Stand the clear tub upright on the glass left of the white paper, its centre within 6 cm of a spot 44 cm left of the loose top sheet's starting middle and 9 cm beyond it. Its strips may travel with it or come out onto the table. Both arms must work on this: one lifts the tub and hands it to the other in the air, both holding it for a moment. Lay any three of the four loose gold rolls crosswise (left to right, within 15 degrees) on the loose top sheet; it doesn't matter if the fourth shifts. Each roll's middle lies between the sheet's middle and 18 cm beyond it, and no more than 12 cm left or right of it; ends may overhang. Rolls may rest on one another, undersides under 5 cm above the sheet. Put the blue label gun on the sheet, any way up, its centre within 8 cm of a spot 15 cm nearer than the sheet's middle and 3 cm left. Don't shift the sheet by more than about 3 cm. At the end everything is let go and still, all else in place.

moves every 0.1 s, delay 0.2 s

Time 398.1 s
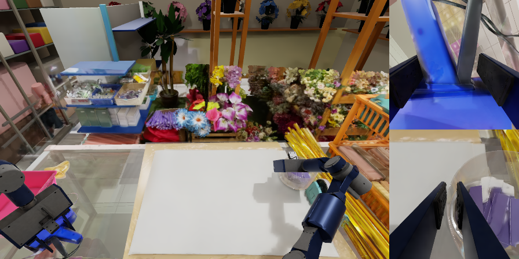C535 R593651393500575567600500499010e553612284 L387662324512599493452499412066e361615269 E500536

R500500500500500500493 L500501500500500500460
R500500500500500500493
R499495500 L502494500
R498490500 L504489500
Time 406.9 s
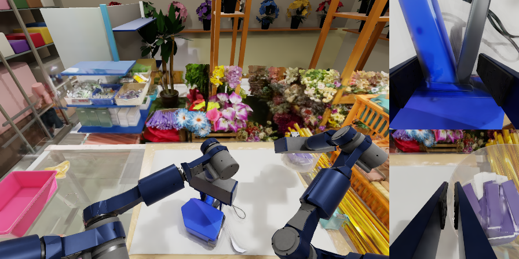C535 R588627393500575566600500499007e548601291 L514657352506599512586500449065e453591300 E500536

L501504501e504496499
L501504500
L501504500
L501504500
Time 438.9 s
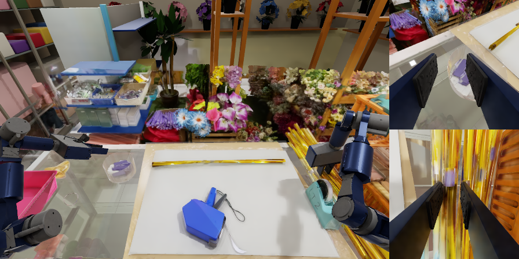C535 R632651384523596518597476502023e589600308 L399634404549565559581492442036e398607301 E500536

hold
hold
hold
R500500500501501500477
R500500500501501500477
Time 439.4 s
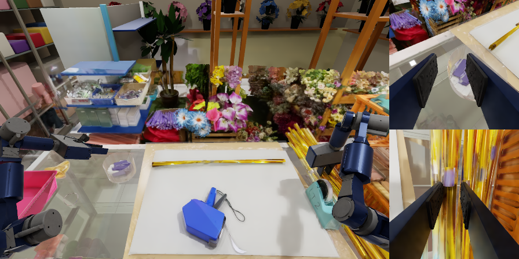C535 R632652384523596518597476502023e589600308 L399634404549565559581492442036e398607301 E500536

R501500499500500500489
R500500500500500500490
R500500500500500500491
R500500500500500500491
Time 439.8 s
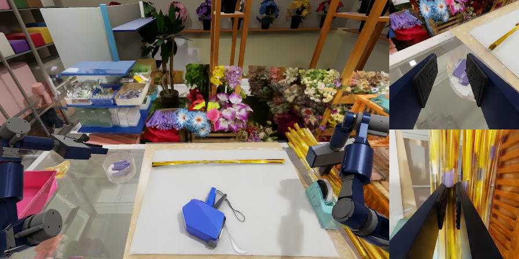C535 R632652384524596518597476501010e589600308 L399634404549565559581492442036e398607301 E500536

R500494500
R499488500
R499487500
R499486500
R498486500
R498486500
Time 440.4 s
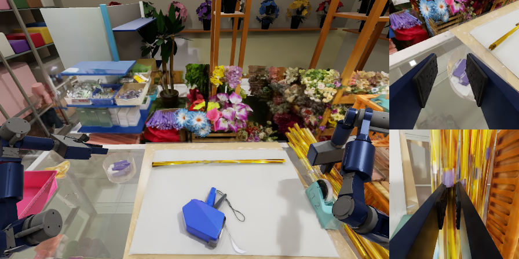C535 R632647384523596518597476501010e589599309 L399634404549565559581492442036e398607301 E500536

R499486500
R499488500
R499488500
R499486501
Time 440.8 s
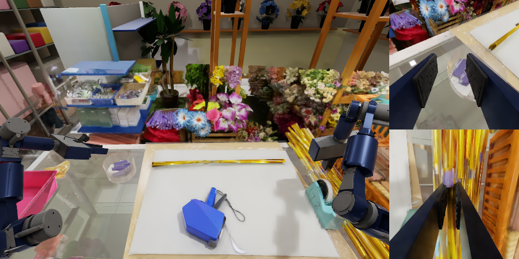C535 R631642384523596518597476501010e588597310 L399634404549565559581492442036e398607301 E500536

R499486501
R499486500
R499486500
R499486500
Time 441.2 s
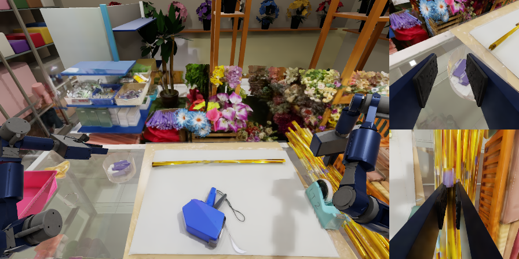C535 R631636384523596518597476501010e588594312 L399634404549565559581492442036e398607301 E500536

R499486500
R499488500
R499494500
hold
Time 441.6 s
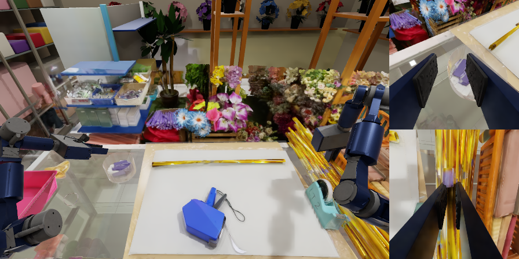C535 R630631384523596518597476501010e588591313 L399634404549565559581492442036e398607301 E500536

hold
hold
R492500506500496500491e499499500
R470500520501485500491e494497501
R441501534501471499491e488496500
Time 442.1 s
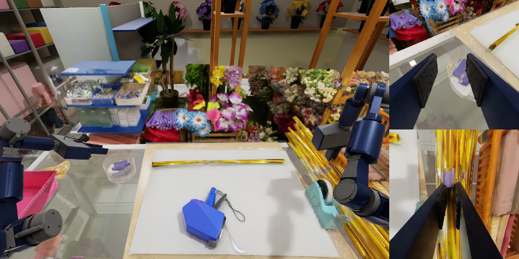C535 R629630385523596518597476503010e587590313 L399634404549565559581492442036e398607301 E500536

R413503540501460498491e483495500
R389505538502453498491e479494499
R376508528502449498491e477493498
R372511513501449497491e477492498
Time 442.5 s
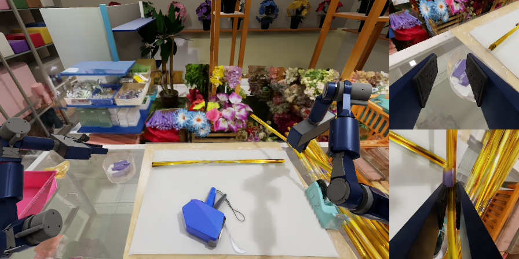C535 R594631401512595530579473554010e582588313 L399634404549565559581492442036e398607301 E500536

R377514498501452497491e478491497
R392516486501457497491e480493497
R413516480500465498491e484493497
R437514481500475499491e488494498
